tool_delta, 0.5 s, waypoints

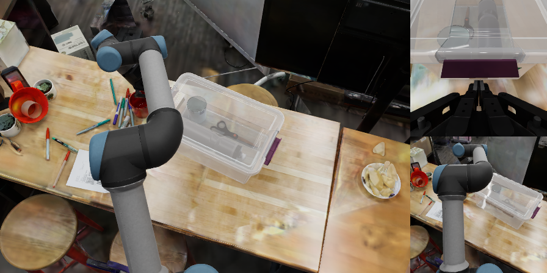R -177 1144 794, 60 73 -32, -47 0 -88, 1. Camera 1270, 0 88 48, 100 0 0

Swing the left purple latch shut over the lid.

R522502484499453500499
